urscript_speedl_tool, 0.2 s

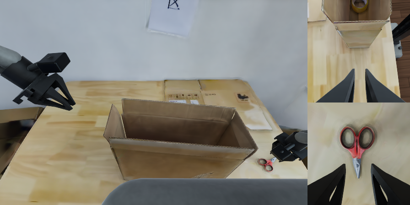R 530 613 278, -11 99 -6, -44 1 90, 36. L -214 290 265, 57 82 -5, -9 0 -100, 14. Base. Camera 671, 1 72 69, 100 -1 0

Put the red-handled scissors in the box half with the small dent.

speedl(in_tool([-0.004, -0.004, 0.034, 0.01, 0.01, 0.00]), a=5) # right
rq_move(155) # right
speedl(in_tool([0.000, 0.000, 0.000, 0.00, 0.00, 0.00]), a=5) # left
rq_move(214) # left
set_base([0.000, 0.000, 0.00])
